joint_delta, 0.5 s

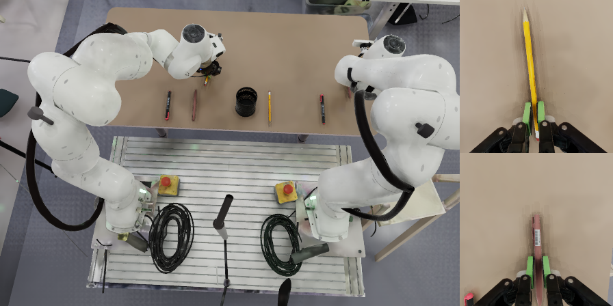R joints 3 -2 -13 -148 7 159 -17, 488 -492 22, 21 1 -98, 3 -100 -1, 10. L joints -20 11 -11 -130 15 152 -32, 499 105 22, 20 -4 -98, -19 -98 0, 6. Camera -207 -19 1116, 31 1 -95, 4 -100 0

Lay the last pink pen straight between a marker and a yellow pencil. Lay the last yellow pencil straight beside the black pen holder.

R495463499504468460525491 L501472495506475465520494
